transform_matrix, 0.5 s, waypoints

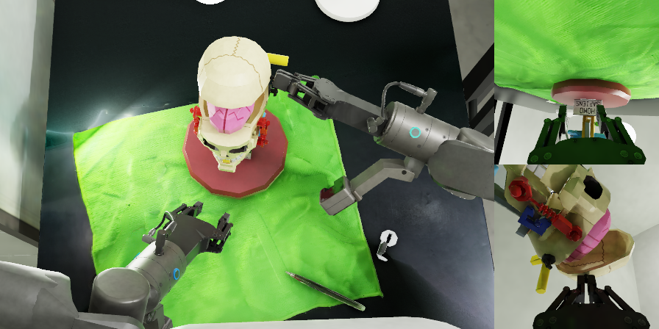R 417 -29 256, 38 91 18, -67 14 73, 5. L 291 68 68, 57 -35 -74, 43 90 -10, 37. Camera 105 19 891, 30 -1 -95, -3 -100 0
right matrix: -0.640 -0.670 0.376 0.417 0.392 0.135 0.910 -0.029 -0.660 0.730 0.176 0.256; gripper: 0.005
left matrix: -0.700 0.425 0.574 0.291 0.260 0.900 -0.350 0.068 -0.665 -0.096 -0.740 0.068; gripper: 0.037

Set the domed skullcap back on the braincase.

right matrix: -0.354 -0.884 0.305 0.408 0.342 0.182 0.922 -0.027 -0.871 0.430 0.238 0.235; gripper: 0.000
left matrix: -0.700 0.424 0.574 0.291 0.259 0.900 -0.349 0.068 -0.665 -0.096 -0.740 0.068; gripper: 0.036
